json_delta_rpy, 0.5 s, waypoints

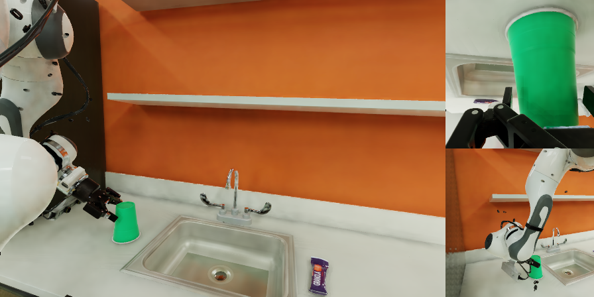R 492 175 199, 27 -76 -59, 95 32 2, 79. Camera -100 -353 560, 95 27 -16, 28 -96 4

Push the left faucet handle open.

{"arm": {"position": {"x": 1.8, "y": 1.8, "z": 0.9}, "rotation": {"roll": -0.7, "pitch": 0.3, "yaw": -0.5}, "grip": 1.00}}
